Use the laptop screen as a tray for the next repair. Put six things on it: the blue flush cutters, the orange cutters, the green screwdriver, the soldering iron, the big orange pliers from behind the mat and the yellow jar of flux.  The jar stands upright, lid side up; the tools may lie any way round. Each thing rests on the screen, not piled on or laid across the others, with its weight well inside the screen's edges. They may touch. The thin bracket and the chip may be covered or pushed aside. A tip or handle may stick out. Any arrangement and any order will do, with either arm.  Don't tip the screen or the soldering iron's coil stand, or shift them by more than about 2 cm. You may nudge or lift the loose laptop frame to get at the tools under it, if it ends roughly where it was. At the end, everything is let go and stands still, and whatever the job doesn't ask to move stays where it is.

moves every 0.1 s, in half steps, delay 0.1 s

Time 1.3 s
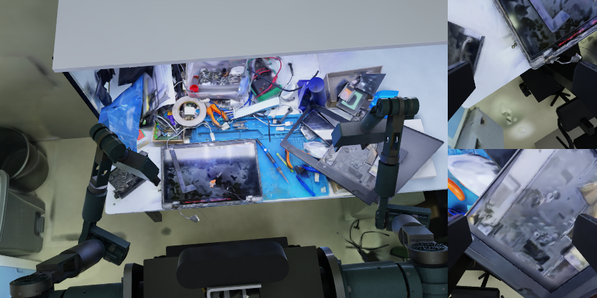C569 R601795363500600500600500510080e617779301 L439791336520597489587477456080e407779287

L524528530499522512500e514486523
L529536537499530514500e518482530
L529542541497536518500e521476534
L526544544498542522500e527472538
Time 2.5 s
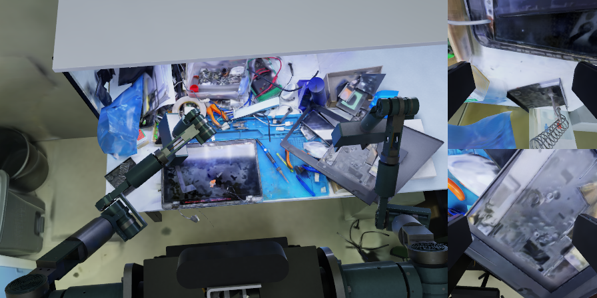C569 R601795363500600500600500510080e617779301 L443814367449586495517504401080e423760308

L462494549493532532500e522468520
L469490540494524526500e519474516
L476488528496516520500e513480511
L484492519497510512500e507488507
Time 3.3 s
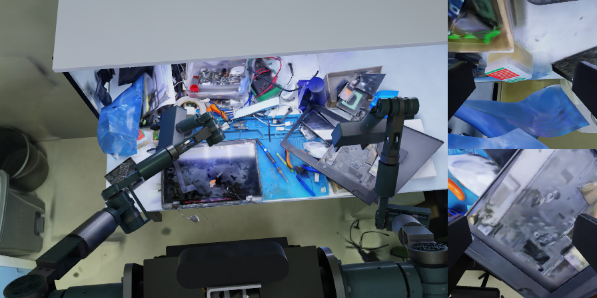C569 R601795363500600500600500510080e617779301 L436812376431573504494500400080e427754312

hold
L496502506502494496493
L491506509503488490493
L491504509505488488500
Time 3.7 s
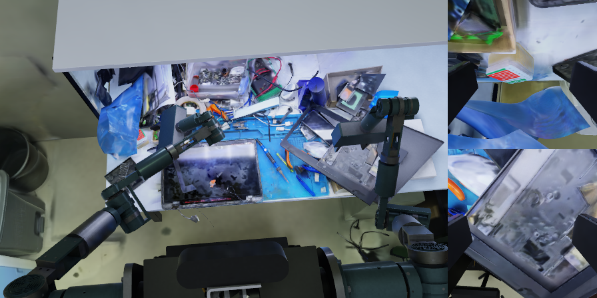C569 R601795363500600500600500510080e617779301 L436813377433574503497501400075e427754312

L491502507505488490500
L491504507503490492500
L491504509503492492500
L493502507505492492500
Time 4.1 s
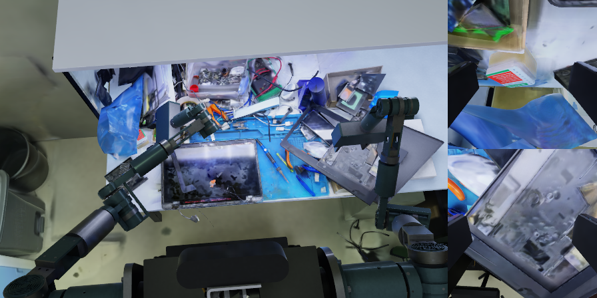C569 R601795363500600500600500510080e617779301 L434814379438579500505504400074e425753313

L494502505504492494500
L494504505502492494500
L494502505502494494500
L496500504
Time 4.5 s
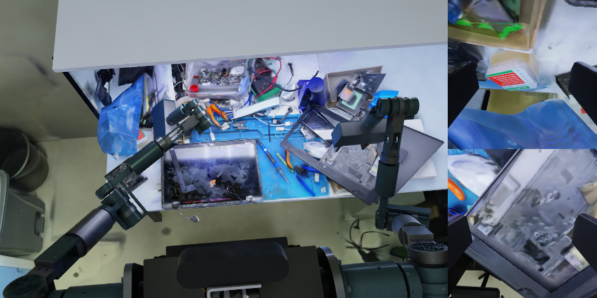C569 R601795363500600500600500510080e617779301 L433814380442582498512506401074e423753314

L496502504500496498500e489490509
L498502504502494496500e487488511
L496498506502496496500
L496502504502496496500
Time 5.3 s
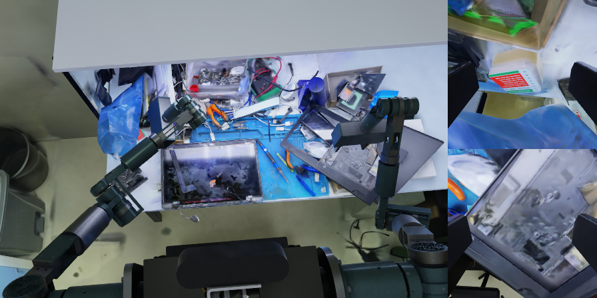C569 R601795363500600500600500510080e617779301 L432815381447584497518507402074e420752315

L496502504502496496500
L498502502502496496500
L498502502502496496500e485492507
L496502504500496496500e485488509
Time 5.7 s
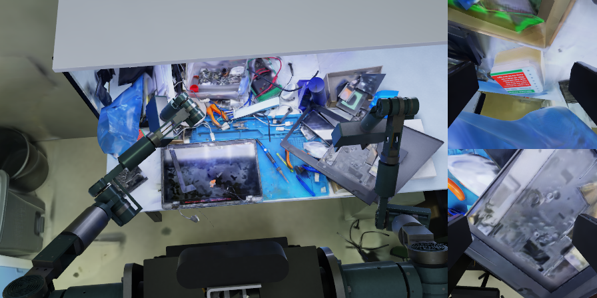C569 R601795363500600500600500510080e617779301 L431816382450586496521508403074e419752315

L494498505
L498500502
hold
hold
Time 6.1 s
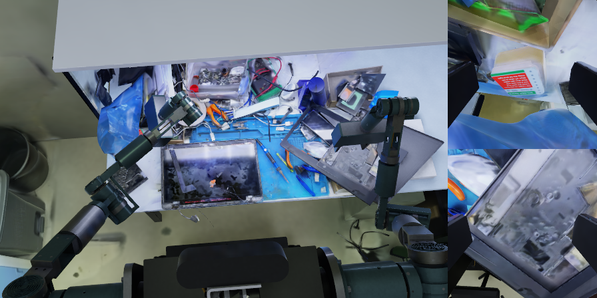C569 R601795363500600500600500510080e617779301 L430816382450587496523508403074e417751316

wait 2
L498502500
L496504500
L496504500
L496504500
L496504500
L498504500
L496504500
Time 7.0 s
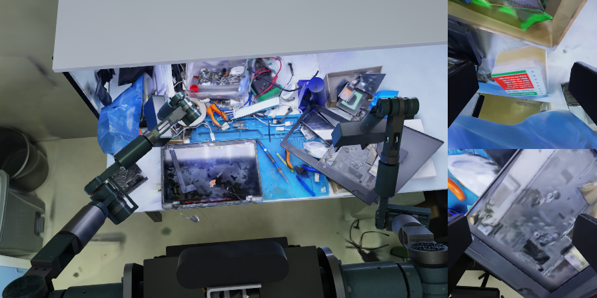C569 R601795363500600500600500510080e617779301 L430816383451587496523508403074e416751316

L496504498
L496504498
L498504500
L498504500
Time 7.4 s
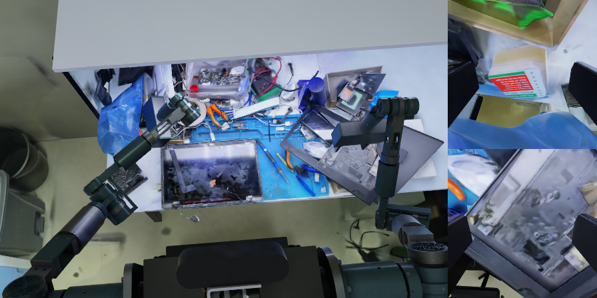C569 R601795363500600500600500510080e617779301 L429817382451587496523508403074e416752316

L496504500
L496504500502500500500
L496504500
L496504498
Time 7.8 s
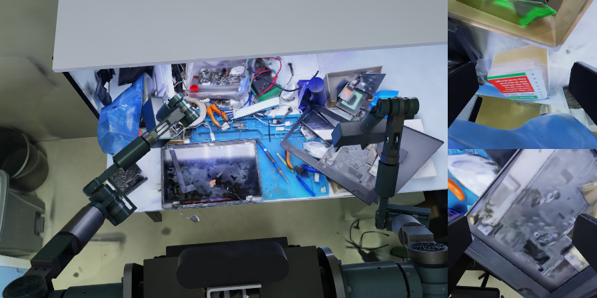C569 R601795363500600500600500510080e617779301 L428818382451587496523509403074e415752315

L496504500
L498504500
L498502500
L496504500
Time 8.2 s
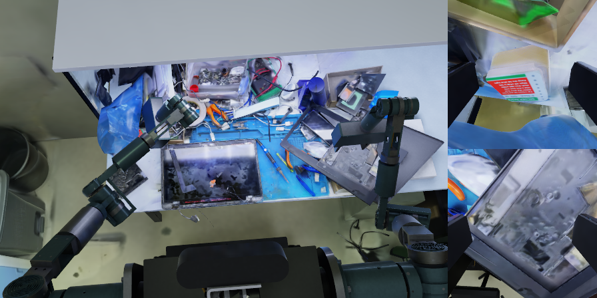C569 R601795363500600500600500510080e617779301 L428818382451587497523509403074e415753315

L496504500
L496504498
L496504500
L496504500
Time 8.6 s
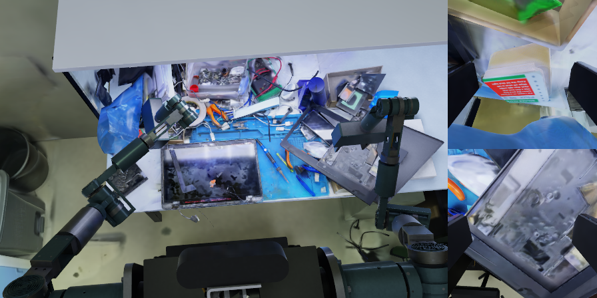C569 R601795363500600500600500510080e617779301 L427819382451587496523509403074e414753315

L496502500
L496504500
L496504500
L498504500
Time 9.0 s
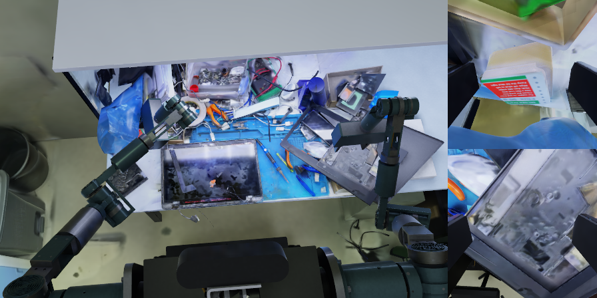C569 R601795363500600500600500510080e617779301 L426820382451587496523509403074e414754315

L496504500
L496504500
L498502500500500500460
L500500498500500500460
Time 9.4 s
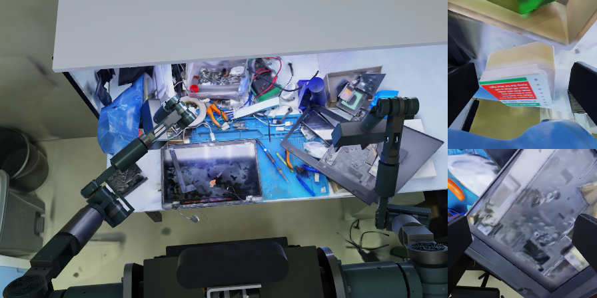C569 R601795363500600500600500510080e617779301 L426821382451587496523509403065e413754314

L500500498500500500460
L500500500500500500460
L500500500500500500460
hold
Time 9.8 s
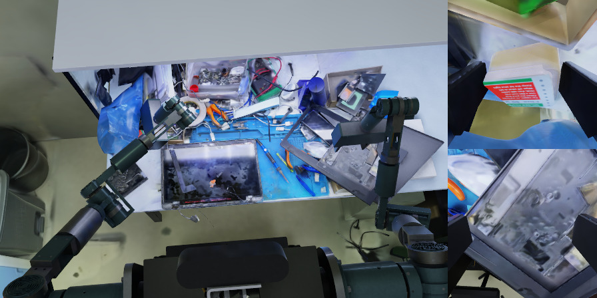C569 R601795363500600500600500510080e617779301 L426821382451587496523509403057e413753315

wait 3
L504490502
L508478503
L513456507
L515438513
L540432505
L561430493
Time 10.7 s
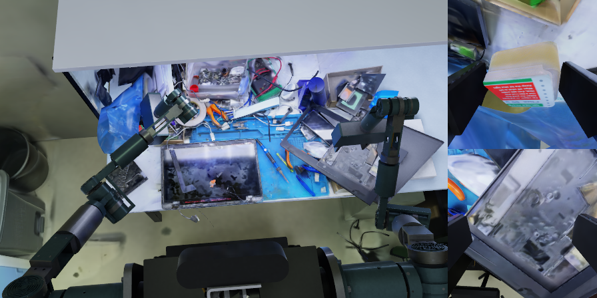C569 R601795363500600500600500510080e617779301 L428811383450587496524509403057e415750316

L541460495
L512490501
hold
hold
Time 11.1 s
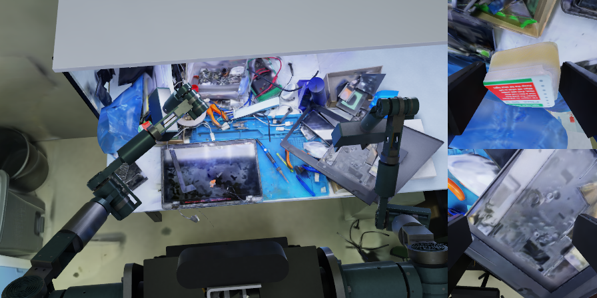C569 R601795363500600500600500510080e617779301 L436803382451587497522510403057e419747318

hold
L504504498500506500490e498508496
L520514496500524500490e497526486
L541526489500546500490e498546472
L564532479498564500490e498562458
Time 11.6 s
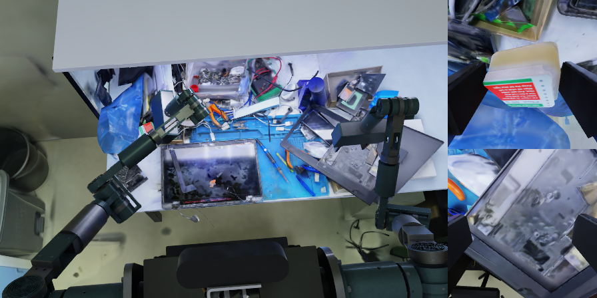C569 R601795363500600500600500510080e617779301 L439805382451587503510510401057e419751315

L581534465498574500490e498570448
L593530449498578500490e497572440
L594522438498574500490e499566438
L586512435500564498490e499556442
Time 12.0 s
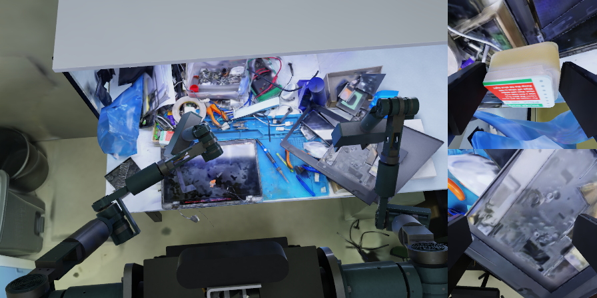C569 R601795363500600500600500510080e617779301 L459810372462587532449509414057e419766304

L567506443500550498490e498544452
L539504463500528500490e500524470
L515502485500510500490e501508488
hold
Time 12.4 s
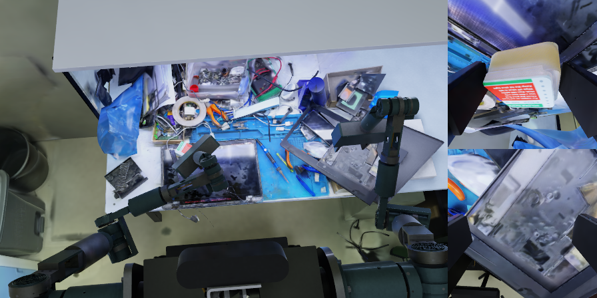C569 R601795363500600500600500510080e617779301 L469811364471587540430509429057e418773296

hold
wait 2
L502512498
L504524498
L506526499e518518473
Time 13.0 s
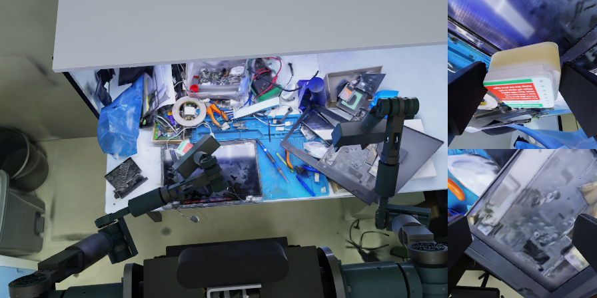C569 R601795363500600500600500510080e617779301 L470812364472587541429510430057e419774295

L504526498e523520468
L504516494498500498516
L502504496498500500516
L500500500500500500509
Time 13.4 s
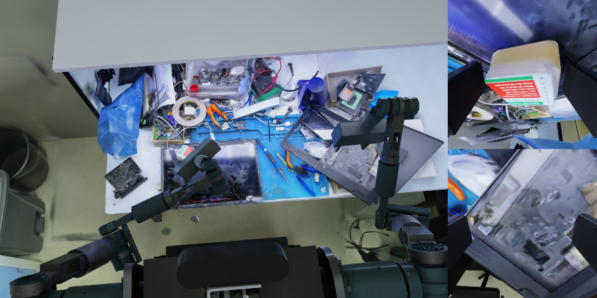C569 R601795363500600500600500510080e617779301 L470817364472587540429509430074e421777291

hold
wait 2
L507480493
L511460483
L499446486
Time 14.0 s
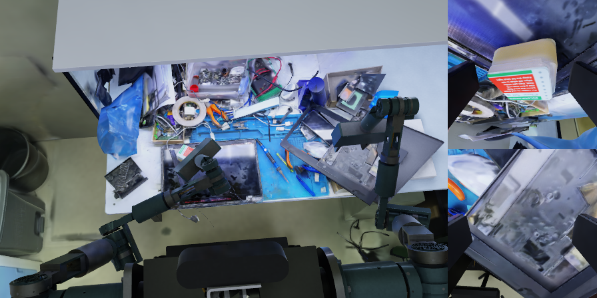C569 R601795363500600500600500510080e617779301 L471813362472587540430509429073e422776291

L485438491e508500497
L490464497e509502493
L500494498
hold
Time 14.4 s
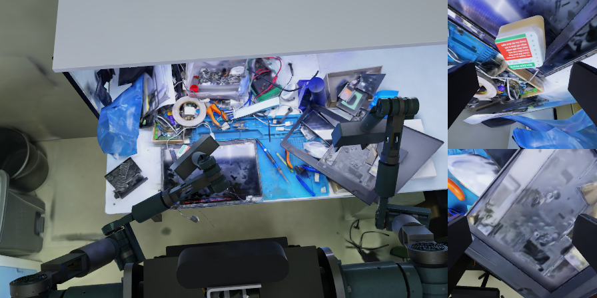C569 R601795363500600500600500510080e617779301 L469804361472587541430510430073e423776291

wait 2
L496500500498498500500e498498504
L486498497496492496500e489496509
L471496492493484491500e477492516
L459490489489478491500e466486525
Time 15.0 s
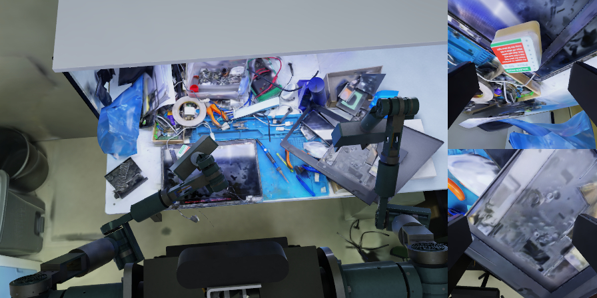C569 R601795363500600500600500510080e617779301 L468805360473589537432510427073e421775292

L449482488489472489500e459480531
L443472485489470489500e449476534
L437464481487468491500e447472536
L436456479487468491500e443468535
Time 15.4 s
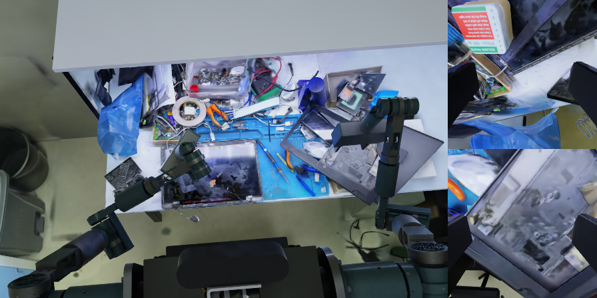C569 R601795363500600500600500510080e617779301 L457801356474594521451506413073e412771299

L436448479489470493500e443464535
L436444479490472497500e445462532
L442444477492476497500e450464528
L448446480494480500500e454466522
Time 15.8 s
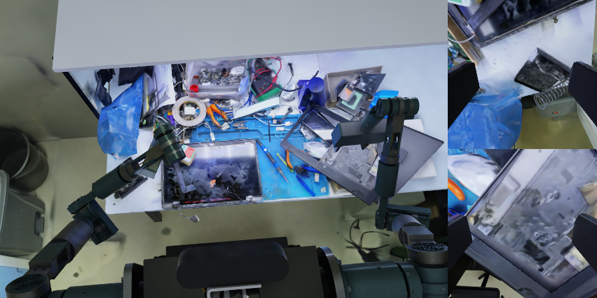C569 R601795363500600500600500510080e617779301 L443790350475597506472499404073e401764306

L455454482496484502500e462470519
L465464487498488502500e471476514
L479478492498492500500e483486507
L492492497e494496501
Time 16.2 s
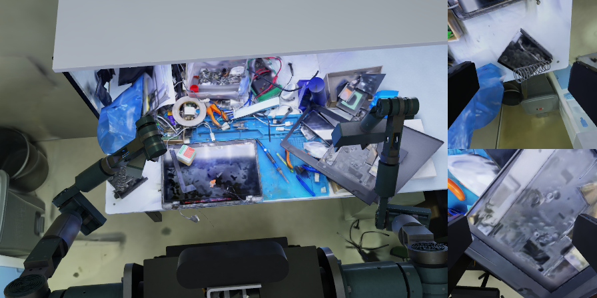C569 R601795363500600500600500510080e617779301 L434781346475597499483495401073e393759309

hold
hold
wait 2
R476512500502494500500e485506493
R413540503506478502500e446518477
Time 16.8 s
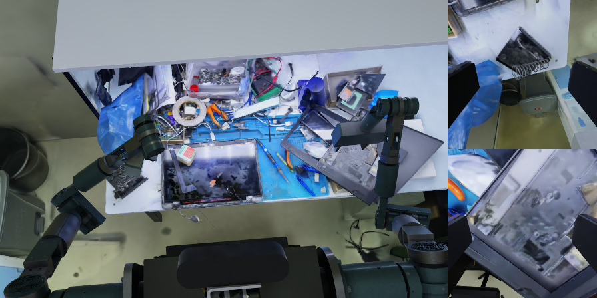C569 R600795363500600501599500511080e614779300 L434781346475597499484495401073e393758310

R342562499510462505500e403528460
R290558489515450507500e374526445
R271534479519448512500e371516439
R299506477519458512500e390504447
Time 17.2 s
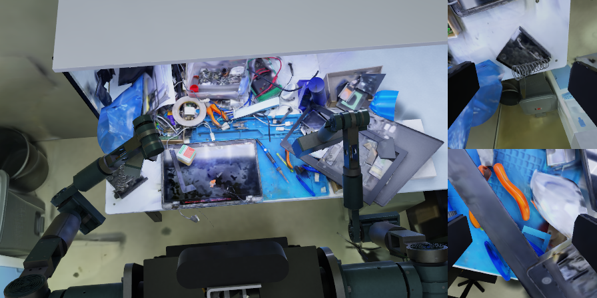C569 R565806363495599511592500539080e596784292 L434781346475597499484495401073e393758310

R369494481513472507500e431498464
R447496490506488504500e473500484
R490500497
hold
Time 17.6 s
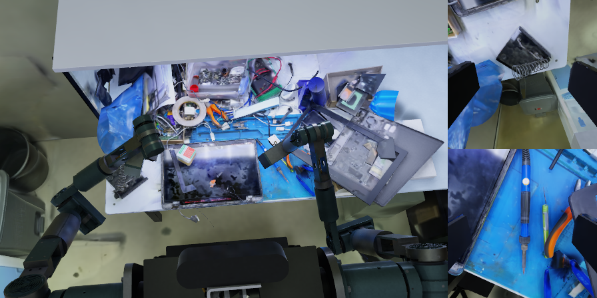C569 R542806360488598517584500555080e582784285 L434781346475597499484495401073e393758310

hold
hold
R500510502500502500460
R500522504500502500460
R500528504500500500469
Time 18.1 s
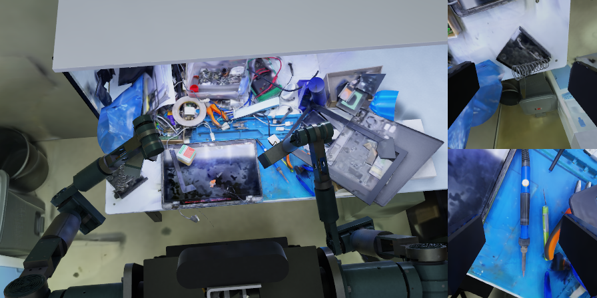C569 R542808361488598518584500555045e583784285 L434781346475597499484495401073e393758310

R500528504500500500483e528504504
R500528502500502500494e532504507
R502528504
R500520504
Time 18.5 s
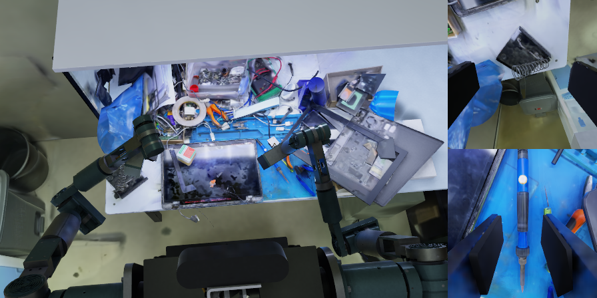C569 R542814362488598519585500553029e587785284 L434781346475597499484495401073e393758310

R500520504
R500526504
R500526502e514502501
R498526502e516502503
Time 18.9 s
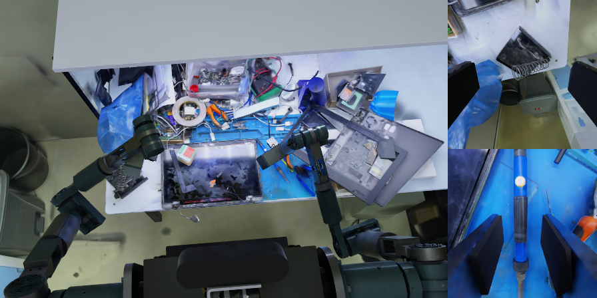C569 R542819363488598518585500553029e588786283 L434781346475597499484495401073e393758310

R500528506
R500528504500502498500
R500520504
R500508500498500500472
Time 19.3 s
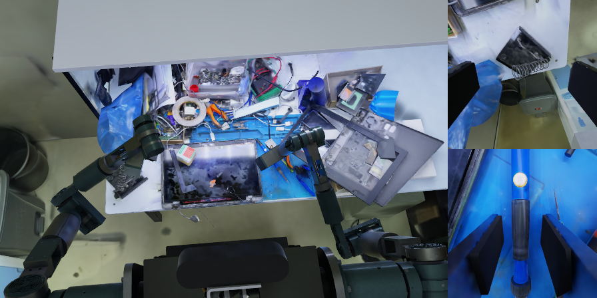C569 R541824364489598519585500553029e590786283 L434781346475597499484495401073e393758310

R500500500498500500472
R500500500500500500490
R500500500500500500490
R500500500500500500490
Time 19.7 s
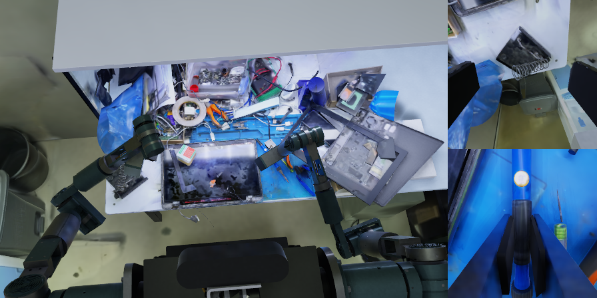C569 R541824364489598518585500553011e589786283 L434781346475597499484495401073e393758310

R489480493
R479460486
R460444473
R443434463
R462460479e489492513
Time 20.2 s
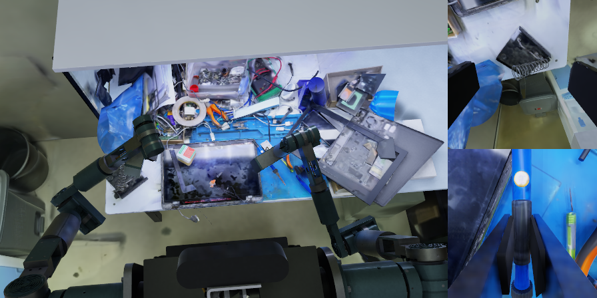C569 R536816359490598517585500553011e586785284 L434781346475597499484495401073e393758310

R488490495e509498509
hold
hold
hold
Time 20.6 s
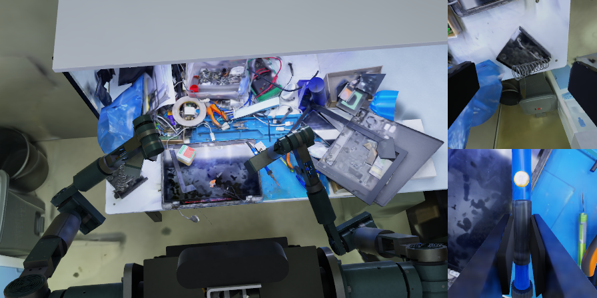C569 R532812357488598518584500553011e584784286 L434781346475597499484495401073e393758310

R492502501500502502490e498498502
R470504503498508502490e487494509
R442506503496514504490e472486520
R415508503496516504490e464478527
R402512500494520501490e455470532
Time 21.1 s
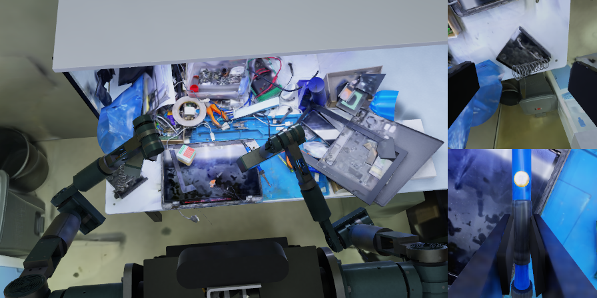C569 R523814357489598516589503546011e581782288 L434781346475597499484495401073e393758310

R392508497496522502490e449464536
R390508493498524500490e447460534
R399508490500524498490e447458534
R411508489502524496490e451458530
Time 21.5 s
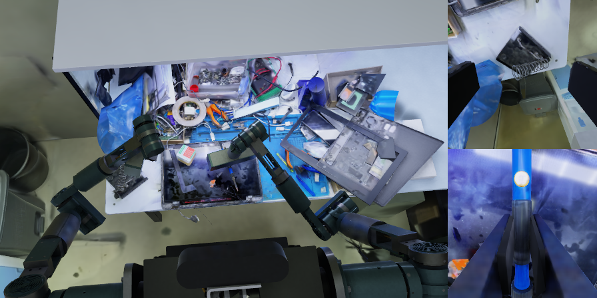C569 R500817356491598515596505528011e570774295 L434781346475597499484495401073e393758310

R425508490504522496490e456458524
R443506491504518496490e464464519
R462504495504514496490e473472514
R478500498504506498490e483484509
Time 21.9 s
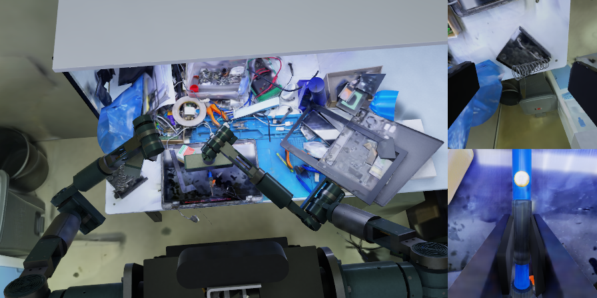C569 R485819354497598519599501511011e562766300 L434781346475597499484495401073e393758310

R492500499e494494503
hold
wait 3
R498510500
R498518502
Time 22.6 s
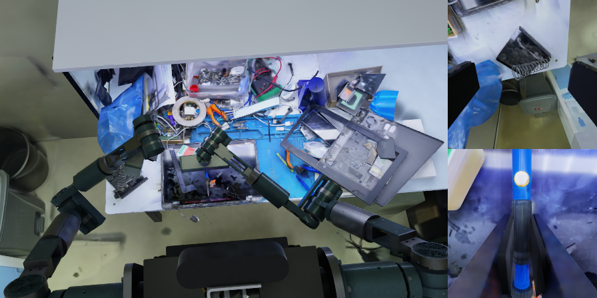C569 R484819354497598520599501511011e560765301 L434781346475597499484495401073e393758310

R500518502500502498490
R500512500e510490523
R500506500500500500514e512490523
R503500506502500498513
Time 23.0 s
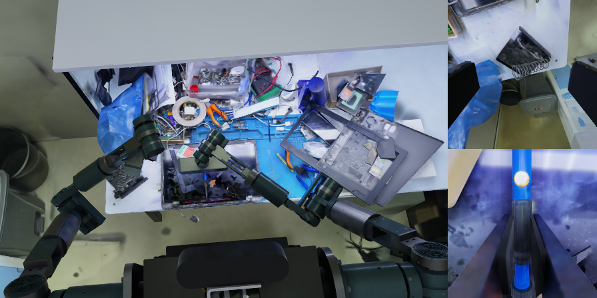C569 R483822354497598520599501510015e561764303 L434781346475597499484495401073e393758310

hold
hold
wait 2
R500480498
R500460496
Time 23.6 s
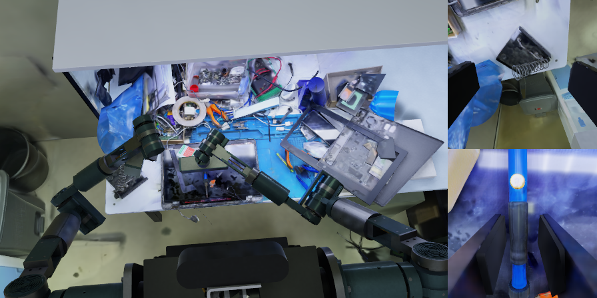C569 R484822354498598521600500510025e561764304 L434781346475597499484495401073e393758310

R498460500500500502514
R498466500500500502514e510484527
R500482500e510486525
R503494506
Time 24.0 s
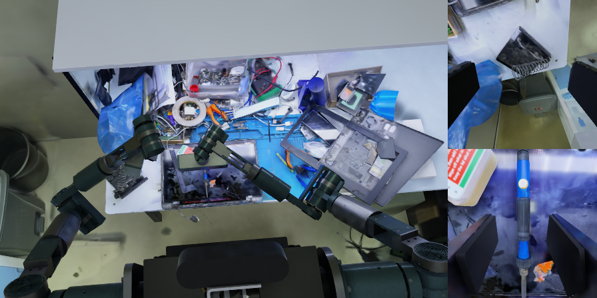C569 R483813354497598521600501510038e562762307 L434781346475597499484495401073e393758310

hold
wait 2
R509500507504500498500e509500507
R534494529514500497500e536504521
R566490550527500494500e571506538
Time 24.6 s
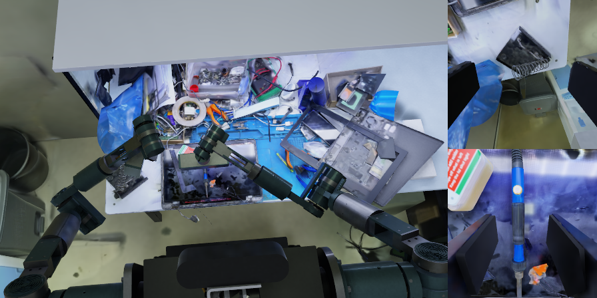C569 R485813355498597524600500510038e566761309 L434781346475597499484495401073e393758310

R598488558535498491500e604500553
R620492550537496489500e629490561
R644500532535492487500e647478560
R662510505529490484500e658464551
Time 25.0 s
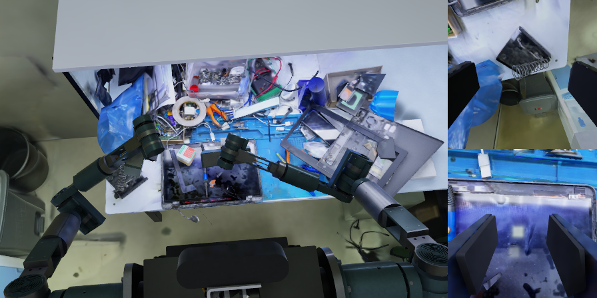C569 R510811366503586550599490511038e592759321 L434781346475597499484495401073e393758310

R672518480519490484500e655452539
R670520462509492483500e643446524
R656520455505494484500e619446512
R624516456501496488500e592456504
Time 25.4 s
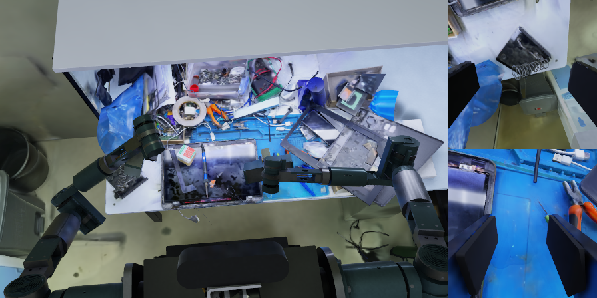C569 R545815358509581559596478516038e620750327 L434781346475597499484495401073e393758310

R575510472499498492500e552472500
R529502492e520488500
R506500500
hold
